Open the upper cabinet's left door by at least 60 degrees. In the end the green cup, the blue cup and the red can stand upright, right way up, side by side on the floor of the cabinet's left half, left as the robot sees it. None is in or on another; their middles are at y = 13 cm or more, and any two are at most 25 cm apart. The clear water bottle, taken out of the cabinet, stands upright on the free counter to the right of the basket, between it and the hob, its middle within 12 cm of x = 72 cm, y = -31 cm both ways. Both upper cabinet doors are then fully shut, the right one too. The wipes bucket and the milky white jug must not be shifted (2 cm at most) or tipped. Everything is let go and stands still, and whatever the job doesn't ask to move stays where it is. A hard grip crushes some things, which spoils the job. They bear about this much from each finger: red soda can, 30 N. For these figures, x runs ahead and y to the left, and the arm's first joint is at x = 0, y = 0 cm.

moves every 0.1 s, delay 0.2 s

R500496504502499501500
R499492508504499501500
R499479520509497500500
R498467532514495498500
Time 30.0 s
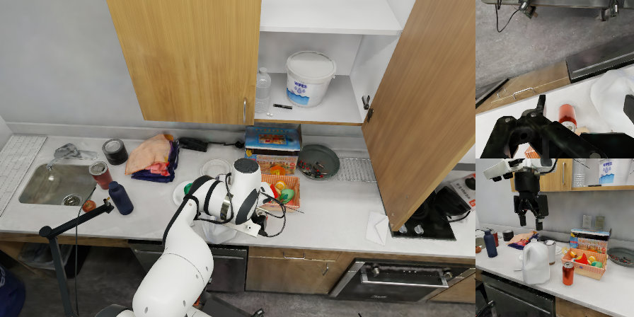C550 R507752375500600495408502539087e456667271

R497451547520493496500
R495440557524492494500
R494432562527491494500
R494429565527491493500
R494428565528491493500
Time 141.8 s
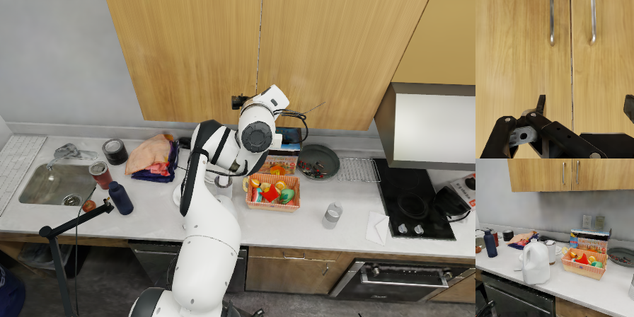C550 R515659446505542591400499506088e477664281

hold
hold
hold
hold
hold
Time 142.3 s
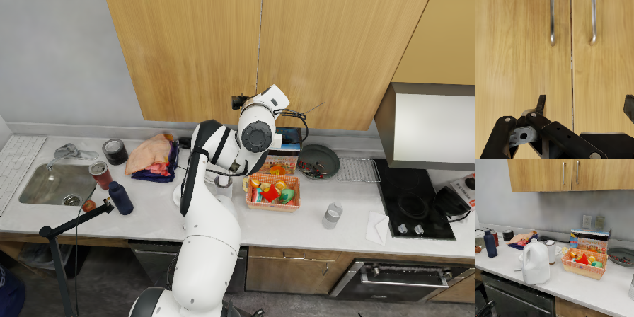C550 R516659446505542591400499506088e477664281

hold
hold
hold
hold
hold
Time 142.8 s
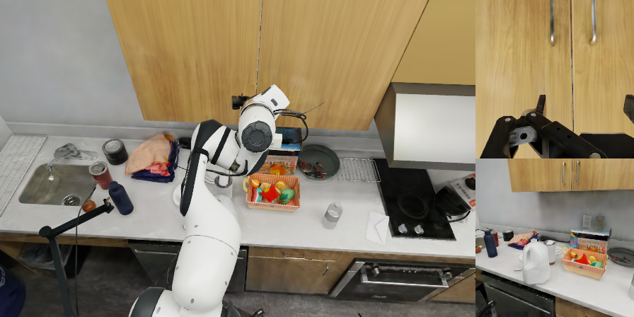C550 R516659446505542591400499506088e477664281

hold
hold
hold
hold
hold
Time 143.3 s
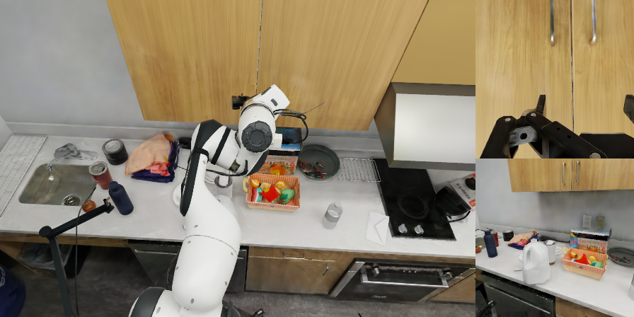C550 R516659446505542591400499506088e477664281

done
